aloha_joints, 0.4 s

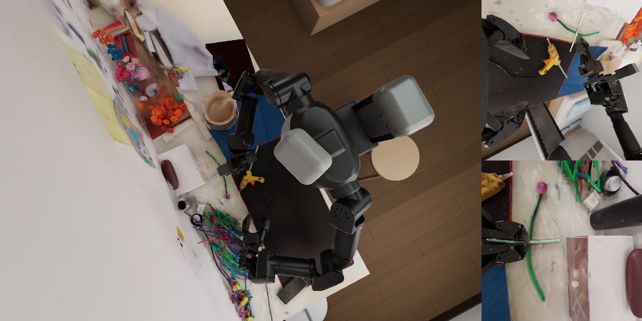R joints -9 -33 46 -118 -80 32 -73, 367 -99 21, 52 -3 -85, -5 -100 1, 0. L joints -39 51 -48 -95 24 40 -96, 306 153 158, -55 -67 -49, -76 18 62, 85. Camera 296 -43 1484, -2 -5 -100, -89 47 0
[-0.677, 0.894, -0.841, -1.657, 0.416, 0.697, -1.669, 0.92, -0.164, -0.575, 0.802, -2.055, -1.402, 0.563, -1.279, 0.00]

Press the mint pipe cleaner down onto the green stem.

[-0.677, 0.894, -0.841, -1.657, 0.416, 0.697, -1.669, 0.91, -0.162, -0.790, 0.691, -2.235, -1.562, 0.638, -1.229, 0.73]
